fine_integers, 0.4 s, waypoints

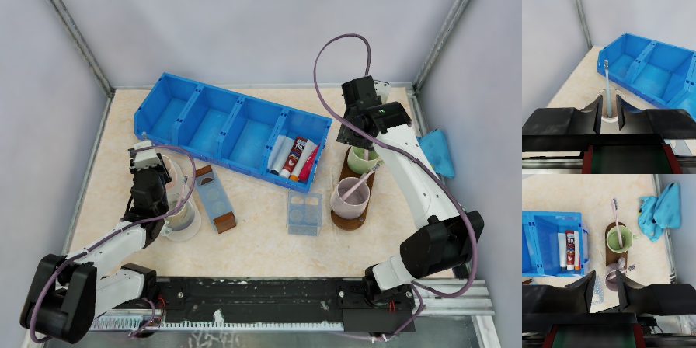R 347 -253 236, 57 -21 -79, -34 -94 0, 42. L 340 305 156, 94 31 -14, 31 -95 -3, 26. Camera -159 -26 964, 49 2 -87, 0 -100 -3
34744,-25311,23594,28308,-4937,9562,4200,33997,30523,15567,-21859,-3229,-18991,2641

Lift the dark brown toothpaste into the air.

36969,-16687,20121,28159,-6068,8703,4212,33527,28043,19352,-24051,-1373,-18395,3178
